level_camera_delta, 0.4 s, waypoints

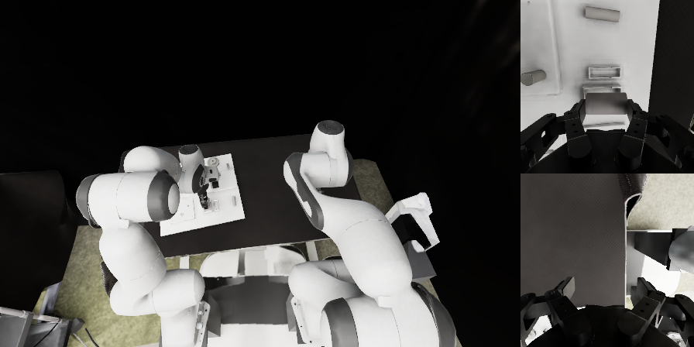R 185 885 511, 0 100 -2, 7 -2 -100, 85. L -257 1125 595, 3 99 -13, 22 -13 -97, 55. Camera 1194, 0 83 55, 100 1 0

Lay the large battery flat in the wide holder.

L498512506503500501460
